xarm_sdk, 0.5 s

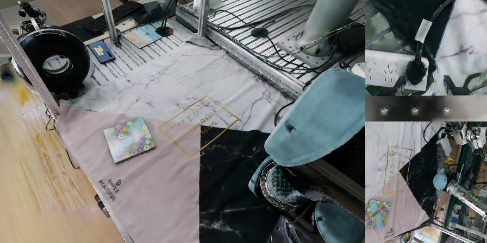R 149 -307 73, 0 0 -100, 88 -47 0, 60. Camera 128 376 696, 46 -39 -80, -63 -78 3
arm.set_servo_cartesian([149.3, -307.1, 72.8, -179.9, 0.1, 62.2])
arm.set_gripper_position(459)

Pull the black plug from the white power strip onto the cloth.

arm.set_servo_cartesian([126.0, -303.7, 66.4, -179.5, 0.0, 53.6])
arm.set_gripper_position(462)
